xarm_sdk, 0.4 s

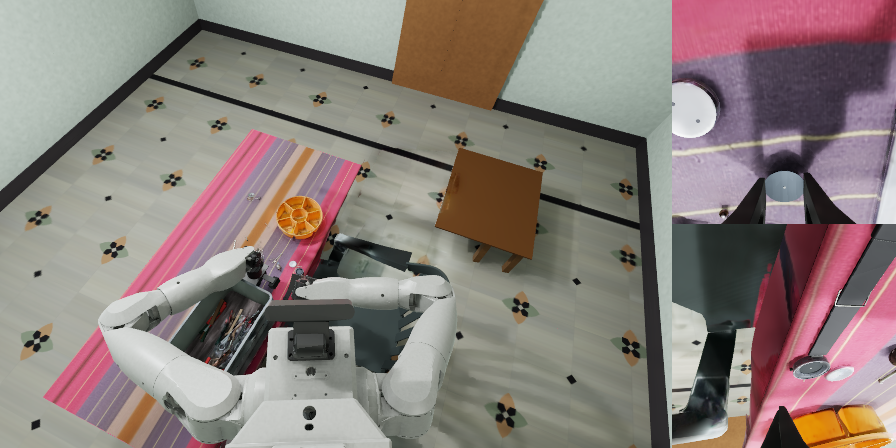R 485 52 73, 52 3 -86, 20 97 16, 0. L 507 243 19, -3 1 -100, -89 46 4, 20. Camera -108 -27 1422, 54 -3 -84, -2 -100 3
right.set_servo_cartesian([485.4, 52.2, 72.7, 169.6, 29.5, 162.9])
right.set_gripper_position(0)
left.set_servo_cartesian([507.5, 243.4, 19.3, 178.0, -0.1, -117.4])
left.set_gripper_position(188)

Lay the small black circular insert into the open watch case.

right.set_servo_cartesian([485.3, 52.1, 72.7, 169.6, 29.5, 162.9])
left.set_servo_cartesian([523.4, 239.6, 49.9, 180.0, 0.0, -116.8])
left.set_gripper_position(156)
